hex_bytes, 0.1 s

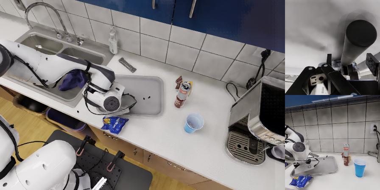R -195 850 548, -18 75 63, -96 1 -29, 61. Camera 1003, 0 84 54, 100 0 0

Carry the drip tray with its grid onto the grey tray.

7617E66FC8117FA8132A7
